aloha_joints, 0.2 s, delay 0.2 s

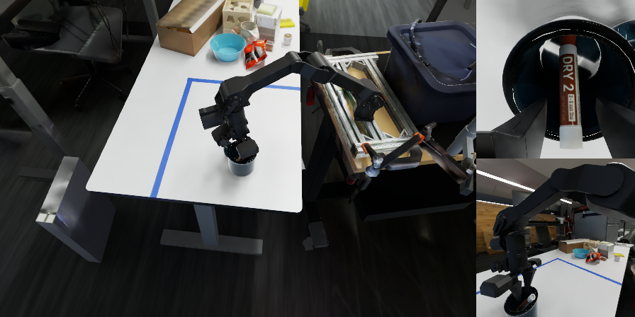R joints 22 146 125 -76 -4 -5, 419 183 111, -15 2 -99, 44 -89 -8, 35. Camera 372 798 909, 6 -58 -81, -99 -10 0
[0.386, 2.552, 2.175, -1.325, -0.072, -0.083, 0.40]

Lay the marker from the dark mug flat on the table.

[0.389, 2.571, 2.104, -1.234, -0.069, -0.076, 0.42]
